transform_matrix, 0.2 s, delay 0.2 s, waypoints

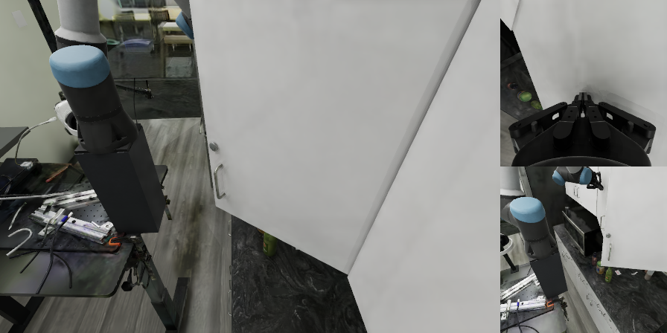R 491 222 788, 69 -30 -66, 50 -46 73, 1. Camera 356 -639 1037, 5 77 -64, 100 -7 0
matrix: 0.526 0.502 0.686 0.491 0.834 -0.462 -0.301 0.222 0.166 0.731 -0.662 0.788; gripper: 0.001

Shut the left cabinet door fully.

matrix: 0.550 0.503 0.667 0.515 0.820 -0.477 -0.316 0.210 0.159 0.721 -0.675 0.788; gripper: 0.000
